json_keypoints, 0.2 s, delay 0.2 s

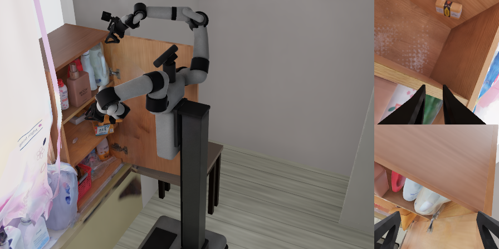R 389 -145 591, 78 3 -62, 31 -88 36, 89. L 379 131 269, 84 8 -54, -34 85 -41, 20. Camera -838 1714 1545, 32 -76 -56, -92 -39 0
{"right": {"points": [294.7, -148.9, 665.5, 371.8, -97.5, 571.8, 405.9, -193.4, 610.5]}, "left": {"points": [278.5, 121.7, 333.8, 372.5, 148.2, 261.2, 386.1, 114.3, 277.4]}}

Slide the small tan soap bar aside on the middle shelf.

{"right": {"points": [294.7, -148.9, 665.5, 371.9, -97.6, 571.8, 405.9, -193.3, 610.5]}, "left": {"points": [312.3, 106.7, 239.8, 401.0, 128.6, 161.4, 411.6, 115.5, 172.2]}}
